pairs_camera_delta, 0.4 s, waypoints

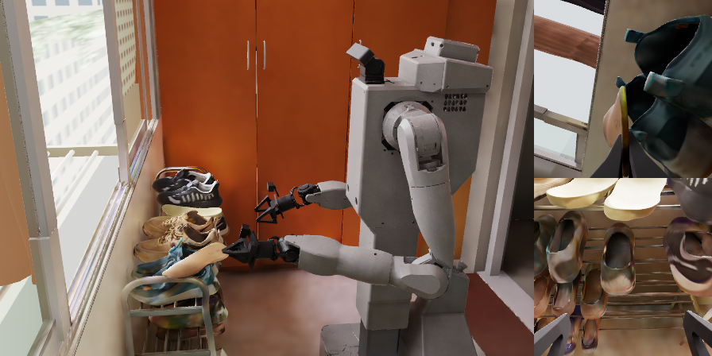R -33 144 2080, -92 38 5, -9 -35 93, 89. L -125 221 1594, -92 -1 -39, -23 82 53, 4. Base. Camera 857, 0 -94 -34

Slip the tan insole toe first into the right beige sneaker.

R: position x=+0 y=+0 z=+0 | L: position x=+4 y=-20 z=+4 rotation rx=+1.5 ry=+2.4 rz=-1.3 grip=-4 | base forward=+0 left=+0 turn_left=+0.0
